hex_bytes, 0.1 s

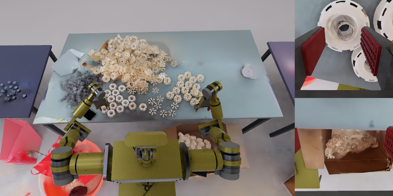R 424 1243 540, 1 100 -2, 100 -1 5, 83. L -350 1324 589, -1 100 1, 96 0 29, 41. Camera 1367, 0 89 46, 100 0 0

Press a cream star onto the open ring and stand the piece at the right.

8008008008008008000008047ED73F8067F77FA7FE
